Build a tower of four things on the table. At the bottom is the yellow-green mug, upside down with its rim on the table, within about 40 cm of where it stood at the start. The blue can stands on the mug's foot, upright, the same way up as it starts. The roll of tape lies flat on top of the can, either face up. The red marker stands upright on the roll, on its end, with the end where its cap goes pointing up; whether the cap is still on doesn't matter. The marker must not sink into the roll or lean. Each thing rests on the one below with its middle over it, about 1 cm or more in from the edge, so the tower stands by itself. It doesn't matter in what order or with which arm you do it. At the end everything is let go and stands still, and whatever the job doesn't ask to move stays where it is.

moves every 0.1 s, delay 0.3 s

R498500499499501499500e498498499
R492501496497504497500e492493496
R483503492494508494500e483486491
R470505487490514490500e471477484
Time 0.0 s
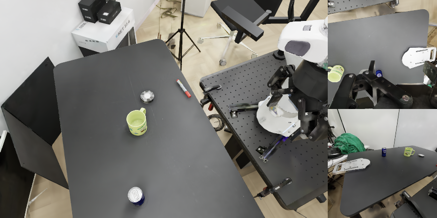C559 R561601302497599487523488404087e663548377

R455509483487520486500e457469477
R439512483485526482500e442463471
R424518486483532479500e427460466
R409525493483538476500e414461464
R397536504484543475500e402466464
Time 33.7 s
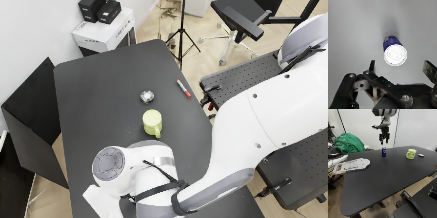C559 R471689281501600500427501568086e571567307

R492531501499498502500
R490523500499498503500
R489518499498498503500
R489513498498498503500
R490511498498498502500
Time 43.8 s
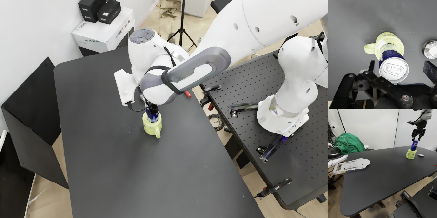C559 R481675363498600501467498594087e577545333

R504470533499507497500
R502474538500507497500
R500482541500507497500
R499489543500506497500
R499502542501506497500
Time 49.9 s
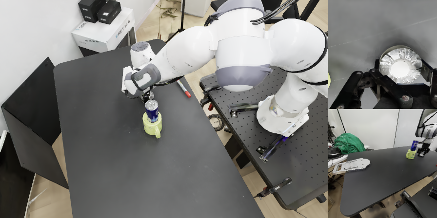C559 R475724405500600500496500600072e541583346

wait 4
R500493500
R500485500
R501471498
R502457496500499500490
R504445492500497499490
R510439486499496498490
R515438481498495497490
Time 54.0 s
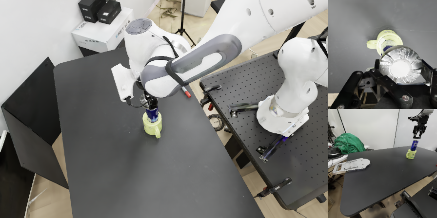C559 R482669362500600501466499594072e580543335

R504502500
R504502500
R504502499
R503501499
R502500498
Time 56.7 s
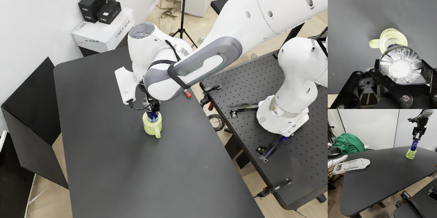C559 R484672361501600500468500595072e580543335

R497505502500499501515
R497505502500499501515
R497504502501499501515
R498504503501499500510
R498504502
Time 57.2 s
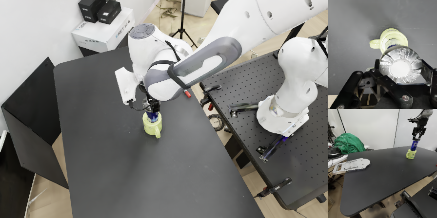C559 R484672361500600500468500595074e580543335

R499503502
R498502502
R498500501
R497499500
R497498499
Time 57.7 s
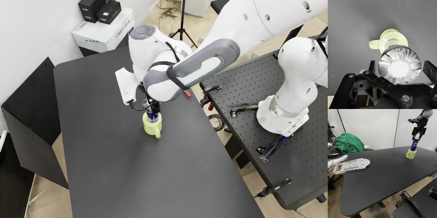C559 R484674361500600500467500595087e579543334

R498498499
R499492500
R501485500
R502473500
R504461500
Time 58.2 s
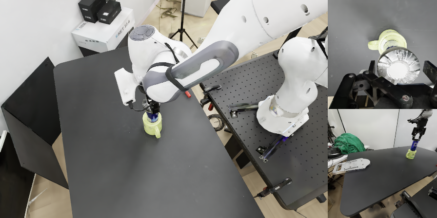C559 R483674361500600501467499594087e579544334

R508454498
R510450495
R512457494498501498500
R513465494497501498500
R513478495498501498500e518488518
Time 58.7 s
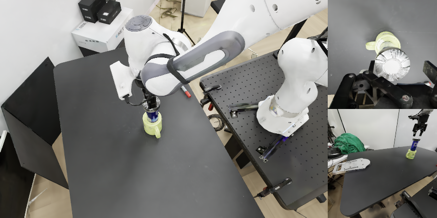C559 R480665363498600502466497594087e582542336

R513488496498502497500e513492512
R513494497499501497500
R512498497500501497500
R511498497500501497500
R511498498500501497500
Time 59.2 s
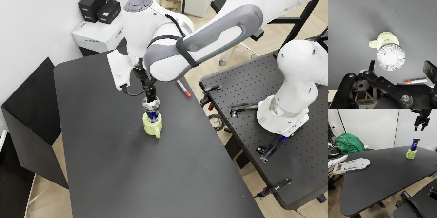C559 R481655362497600500466499594087e588537341

R510498498
R507498499
R505499499
R503499499
hold
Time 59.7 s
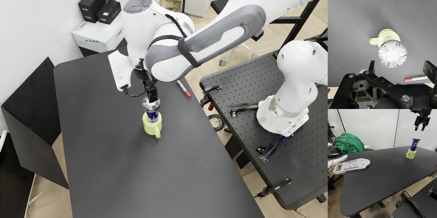C559 R482654362500600501467499594087e588537342

hold
hold
hold
hold
hold
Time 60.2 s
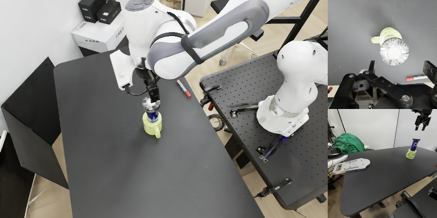C559 R484654361500600500467500594087e590536344

R498501501
R499501501
R498501501
R498501502e499501498
R498502503501499500500e498501497
R498503505500497501500e497501497
R498505507500495501500e496502497
R498508510500492501500e495502497
R498510513500490501500e493503497
R497513516499488502500e492504497
R497515517499486502500e491504497
R497517518499484503500e490505496
R497519519498483503500e488505496
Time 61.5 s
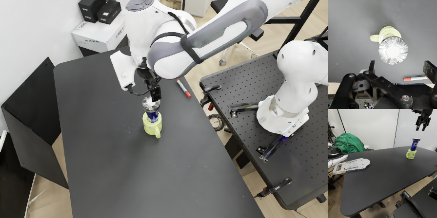C559 R484655363501600500461500592087e589536344

R497520520498482503500e487506496
R498522522498481503500e486506496
R499523524499480503500e485507497
R500525526499479503500e484507498
R502526527499478503500e483508499
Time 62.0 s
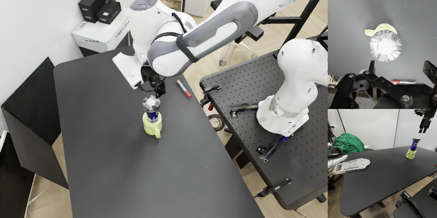C559 R485660370499600499444501583087e587537344

R503527529499477503500e483508500
R505528531500476503500e482508501
R507529532500476503500e482509502
R509530532500476503500e481509503
R511531533500476503500e480510504
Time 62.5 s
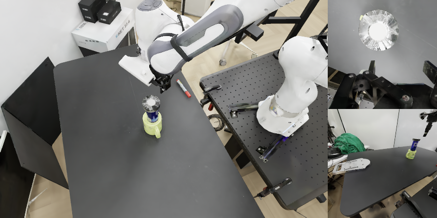C559 R487667379498600498424500564087e583539345

R512532534500476503500e480510505
R514532535501475502500e480510506
R516532535501475502500e480510508
R518532534501476502500e480511509
R520532534501476502500e481511510
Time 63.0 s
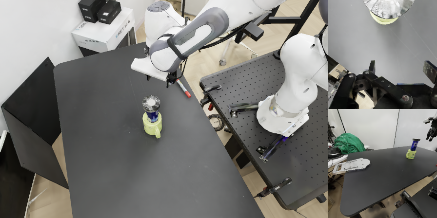C559 R491675390497600497408498539087e578541347

R522532533502477501500e481511511
R524532533502477501500e482511512
R525531531502477501500e482511512
R526531530502478501500e483511513
R527530529502479500500e484511514
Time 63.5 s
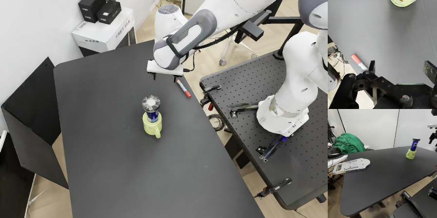C559 R498684402497600497400497509087e572544350

R527529528502480500500e484511514
R527528526502481500500e485510514
R527526525502482500500e486510514
R527525523502483500500e487510514
R527524521501484500500e488509514
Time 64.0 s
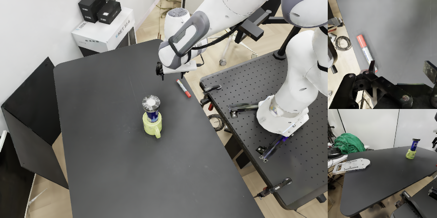C559 R507693411498600498402497482087e568546355

R526522518501486499500e489509514
R524521517501487499500e490508513
R522519515502489499500e491508512
R519517513501490500500e491508510
R517516511501492500500e492507509
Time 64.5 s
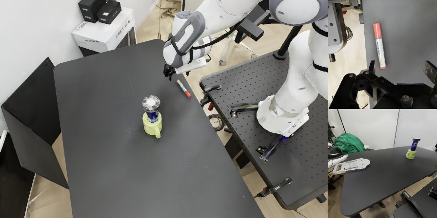C559 R515699418499600498407498463087e565548359

R515514509501494500500e493506508
R512512508501496500500e494506506
R510510506e495505505
R508509506
R507508505
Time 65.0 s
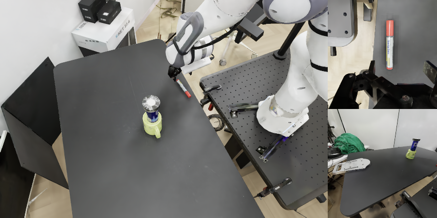C559 R520702421500600498412499453087e564549361

R507508505
R507508505
R507507505
R505505504
R502503502
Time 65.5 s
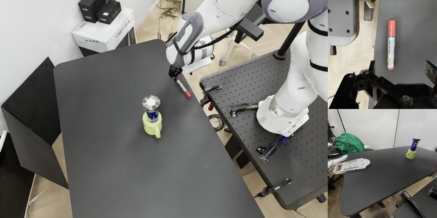C559 R520703421500600499413499451087e564550362

hold
hold
R498499499
hold
hold
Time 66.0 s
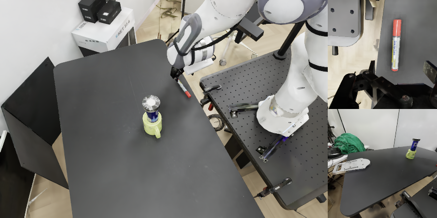C559 R522705422500600499413500451087e563551363

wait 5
R500506498500500500488
R501513496500500500488
R501525495500500500464
R503536496501499499473
R504540500501499499474
R503541503501499498483
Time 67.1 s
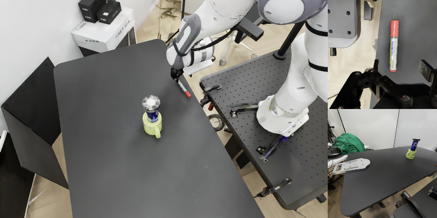C559 R521706421499600499413499452075e562552363

R502535505501500498492
R500529506
R499521505
R499516504
R499511504
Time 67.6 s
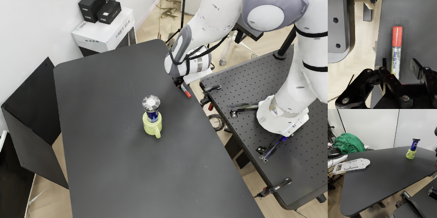C559 R523717419500600499412499452048e556558366

R500507504
R500505503
R501505503
R501505502500499500460
R501505502500499500460
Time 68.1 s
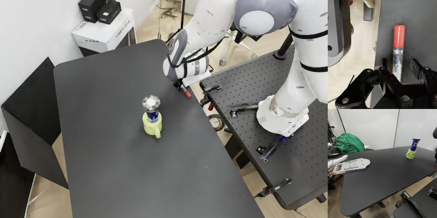C559 R522721420500600500412500452048e553561367

R501504502500499500460
R501503502500500500465
R500502501500500500475
R500501500500500500482
R500501500500500500482
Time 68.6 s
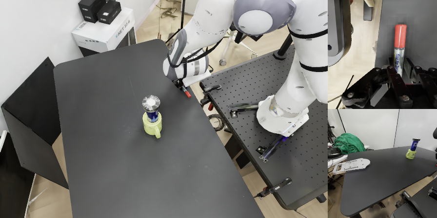C559 R522722420500600500413500451022e553562368

R500501500500500500482
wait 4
R500493500
R500486500
R499475498500499498490
R498464496500497497490
R497455488500494493490
R497450480500491490490
R500450474500488485490
R502452472500486481490
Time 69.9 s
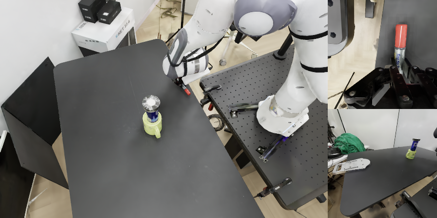C559 R521719423501600502414502449018e553561366

R504455473501485479490
R503457477502484478490
R502457480503484478490
R501457483504484478490
R501457485505484477490
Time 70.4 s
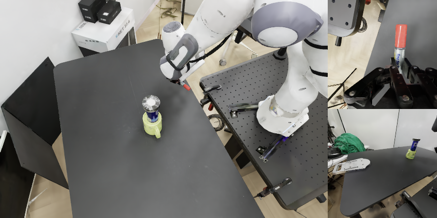C559 R517704416519598505428517433018e558555352

R501457487506484477490
R501457490507483476490
R500457492508483476490
R500457493508483476490
R499456494509482476490
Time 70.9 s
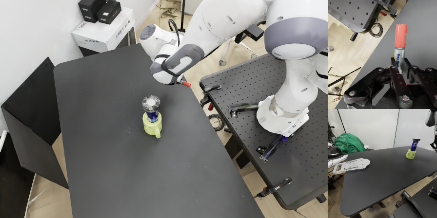C559 R514692408539591514452533419018e560555342

R498455495509481477490
R497454495509481477490
R497453495509481477490
R496453494509481476490
R495452494509481476490
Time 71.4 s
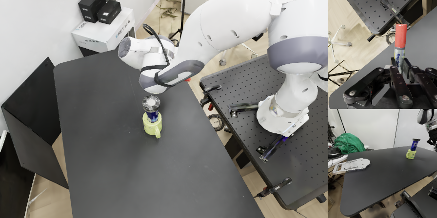C559 R511681402556577530484546413018e560557336

R494452493509481477490
R494451493509481477490
R493450493509481478490
R493450492510481478490
R492449492510481478490
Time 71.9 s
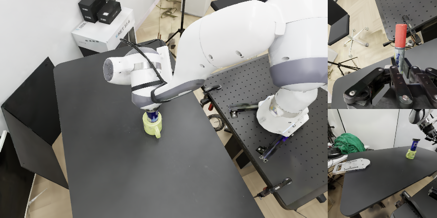C559 R509670397563560549519549415018e559561329

R491449490510481478490
R490450488510481479490
R488451486510481479490
R487452484510481480490
R486454482510480480490
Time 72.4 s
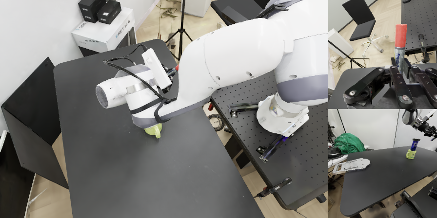C559 R505658392562541567552543426018e561564323

R485456480510480480490
R484460478511480480490
R482463476511481481490
R481468475511481481490
R480471474510481482490
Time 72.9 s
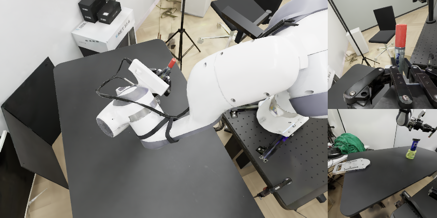C559 R499649385550523584579528445018e564565317

R479474472510482483490
R478476471510482484490
R478479471509486488490
R479481473509489492490
R483480481508493496490
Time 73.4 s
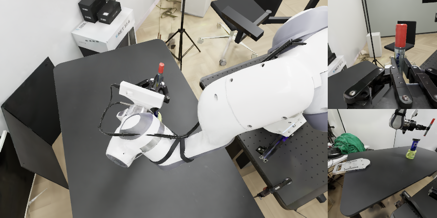C559 R492647374531509595595507468018e567568311

R486482486508496499490
R488483489508498501490
R490484490507499502490
R491485490507500503490
R494483493506500503490
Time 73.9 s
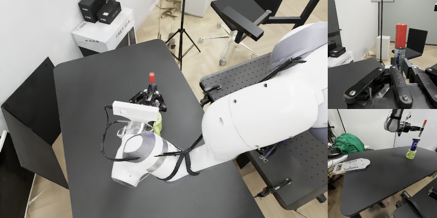C559 R487649366520505598598496480018e567572307

R496485496506501503490
R498486498505502504490
R500488499505502504490
R500490499505502504490
R501489499504502504490
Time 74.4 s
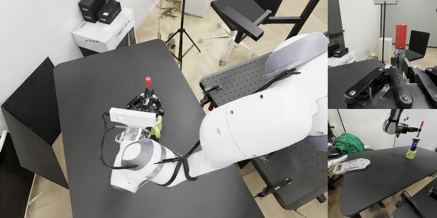C559 R484650363518502598598495482018e566575305

R501487499504502504490
R501484499504502505490
R501483498503502505490
R501482498503502505490
R502482498503502505490
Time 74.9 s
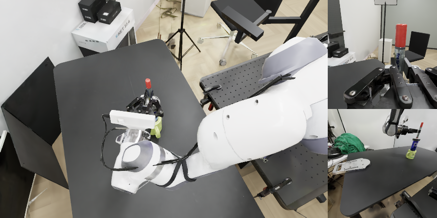C559 R484652363518501598598495482018e565577305

R502484499503502505490
R501488500502501504490
R501492502
R501495502
R501496502
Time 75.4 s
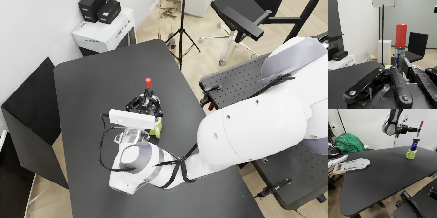C559 R484650362520500598598498480018e565578305

R501498501
hold
hold
hold
hold
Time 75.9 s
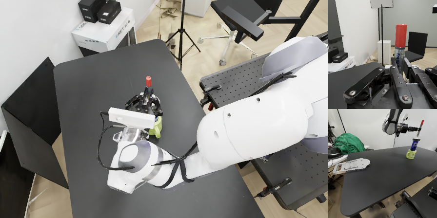C559 R484648363520500598598500480018e565577305

hold
hold
hold
R499501498
hold
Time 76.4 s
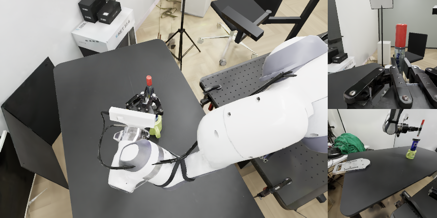C559 R484648363520499598598500480018e565577305

hold
hold
hold
hold
R499503501
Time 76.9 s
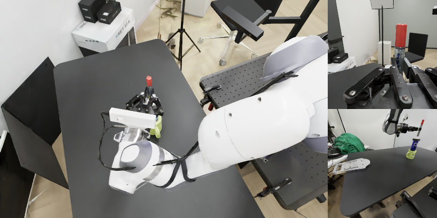C559 R484648363520499598598500480018e565577305

R499504501
R499506501
R500507501
R499508501
R499509501
R499510501
R499510501
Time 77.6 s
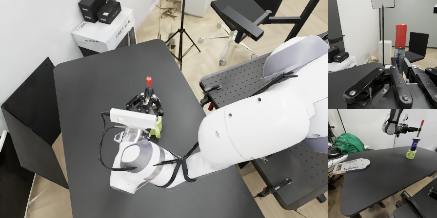C559 R484649363519499598598500481018e565577305

R498511502
R498512502
R498512502
R498511502
R497510502
